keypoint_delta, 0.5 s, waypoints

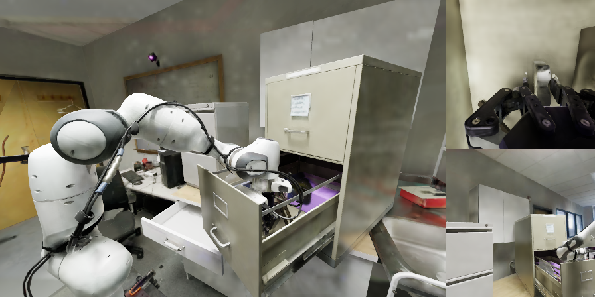R 125 451 524, -6 100 -6, -52 2 85, 39. Camera 638, -1 24 97, 100 5 0

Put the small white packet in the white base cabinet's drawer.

R501501500495502512498498504
